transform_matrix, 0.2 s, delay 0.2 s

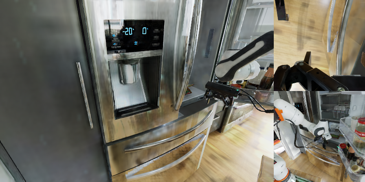R 433 -281 296, 5 -2 -100, 100 -1 5, 88. Camera 268 547 747, 65 -63 -43, -70 -71 -2
matrix: 0.013 0.999 0.048 0.433 1.000 -0.012 -0.019 -0.281 -0.018 0.048 -0.999 0.296; gripper: 0.088

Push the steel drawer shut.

done
